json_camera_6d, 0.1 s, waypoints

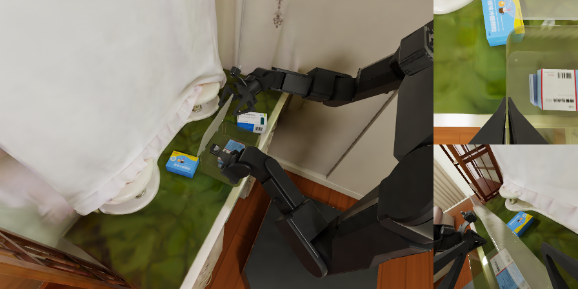R 40 -129 814, -74 67 -6, -46 -45 77, 100. L 23 100 827, -45 32 83, 46 -72 52, 3. Camera 809, 0 -59 -81
{"right": {"position": [0.040, -0.129, 0.814], "rotation": [-0.485, -0.596, -0.639, -0.463, -0.445, 0.767], "gripper": 0.100}, "left": {"position": [0.023, 0.100, 0.827], "rotation": [-0.766, -0.618, -0.176, 0.459, -0.718, 0.523], "gripper": 0.003}}

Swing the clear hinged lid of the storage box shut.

{"right": {"position": [0.057, -0.127, 0.806], "rotation": [-0.484, -0.595, -0.641, -0.455, -0.455, 0.766], "gripper": 0.100}, "left": {"position": [0.020, 0.098, 0.828], "rotation": [-0.768, -0.615, -0.178, 0.456, -0.721, 0.522], "gripper": 0.000}}
